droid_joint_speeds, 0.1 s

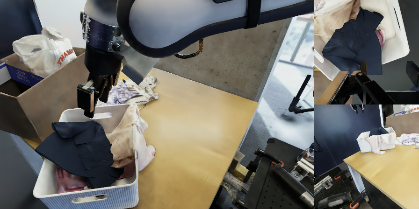R joints 12 32 19 -72 -8 120 5, 709 347 388, 24 18 -95, -40 91 7, 64. Camera 362 540 689, 49 -60 -63, -77 -63 0

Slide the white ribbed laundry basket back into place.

[0.01, 0.03, 0.02, 0.00, -0.01, 0.05, -0.05, 0.27]
